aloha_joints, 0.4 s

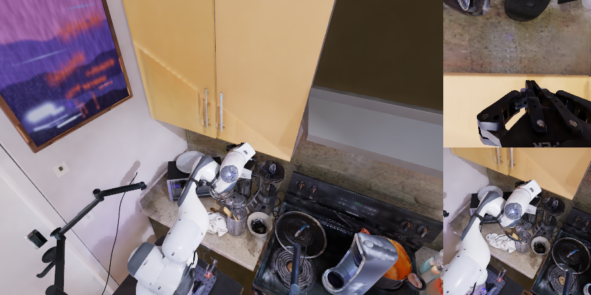R joints 28 -41 -33 -133 10 163 -36, 557 -90 604, 90 23 -36, -25 97 -1, 0. Camera -270 -412 1354, 67 36 -66, 47 -88 0
[0.497, -0.717, -0.570, -2.321, 0.166, 2.845, -0.621, 0.00]

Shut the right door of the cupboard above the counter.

[0.490, -0.741, -0.549, -2.324, 0.169, 2.838, -0.606, 0.48]
